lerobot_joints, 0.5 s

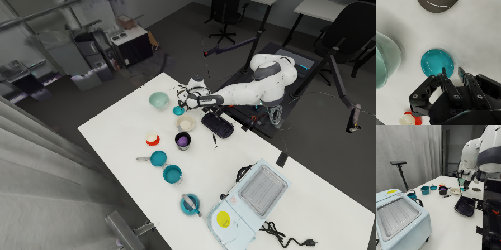R joints 30 66 -63 -123 97 138 -127, 442 -371 33, 17 -22 -96, -52 81 -28, 35. Camera 970 154 990, -39 -36 -85, -67 74 -1
{"j1.pos": 29.9, "j2.pos": 66.5, "j3.pos": -62.7, "j4.pos": -123.4, "j5.pos": 97.0, "j6.pos": 137.6, "j7.pos": -127.5, "grip.pos": 40}

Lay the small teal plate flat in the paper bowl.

{"j1.pos": 28.0, "j2.pos": 69.1, "j3.pos": -61.2, "j4.pos": -120.7, "j5.pos": 97.9, "j6.pos": 138.3, "j7.pos": -127.5, "grip.pos": 40}
